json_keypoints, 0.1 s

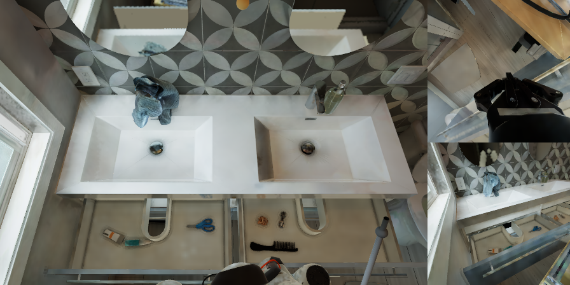R -10 -430 -116, -12 -2 -99, 79 60 -11, 0. Camera 86 -133 1098, 44 -11 -89, -25 -97 0
{"arm": {"points": [5.2, -426.7, 3.3, -17.5, -435.6, -114.6, -1.7, -423.6, -116.9]}}

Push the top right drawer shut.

{"arm": {"points": [5.7, -435.3, -0.9, -17.0, -446.0, -118.6, -1.3, -433.9, -121.1]}}
